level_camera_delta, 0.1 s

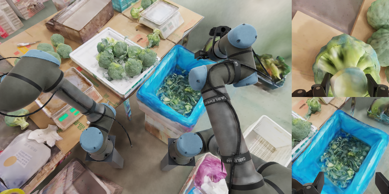R 313 616 559, 3 87 50, 100 -1 -4, 87. L -832 928 618, -3 88 47, 22 -45 87, 62. Camera 1051, 1 88 48, 100 -1 0

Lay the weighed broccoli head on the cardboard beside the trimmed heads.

L500503500500500500460
